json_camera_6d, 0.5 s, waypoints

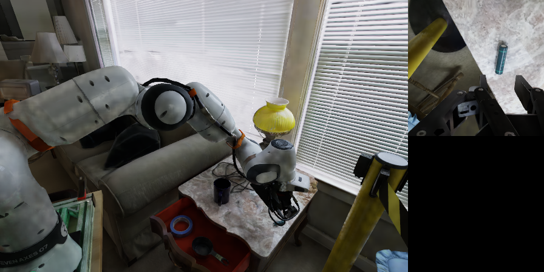R 321 315 816, 20 85 49, -31 -42 85, 40. Camera 728, 0 -89 -45
{"arm": {"position": [0.321, 0.315, 0.816], "rotation": [-0.930, 0.323, -0.173, -0.306, -0.424, 0.852], "gripper": 0.040}}

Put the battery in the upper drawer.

{"arm": {"position": [0.331, 0.320, 0.835], "rotation": [-0.947, 0.289, -0.142, -0.262, -0.434, 0.862], "gripper": 0.039}}
